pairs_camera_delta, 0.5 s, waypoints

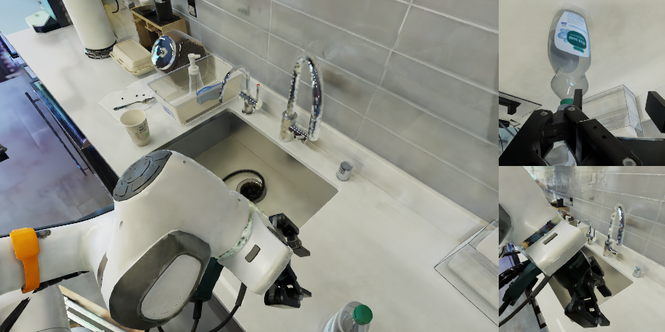R 95 186 500, 60 53 61, 9 -80 60, 66. Camera 762, 0 -63 -77

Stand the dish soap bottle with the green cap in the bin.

position x=+25 y=+15 z=-25 rotation rx=-2.0 ry=+2.4 rz=+4.3 grip=+1
